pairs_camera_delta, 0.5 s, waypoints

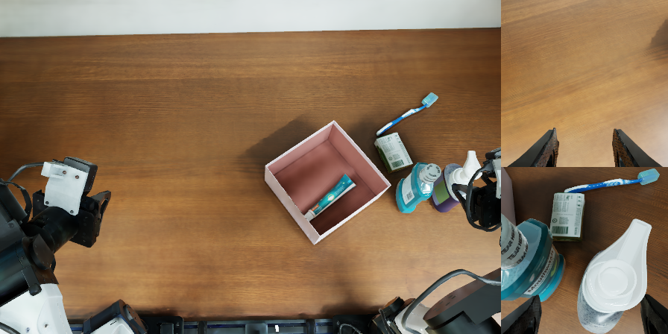R 427 34 805, -25 -34 91, 93 -35 12, 63. L -262 46 707, 24 -40 89, 95 28 -13, 35. Camera 920, -1 -37 -93

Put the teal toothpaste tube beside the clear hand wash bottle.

R: position x=-51 y=+34 z=-20 rotation rx=-11.7 ry=+10.0 rz=+15.6 grip=-8 | L: position x=+0 y=-1 z=+0 rotation rx=+0.0 ry=+0.1 rz=-0.3 grip=+1
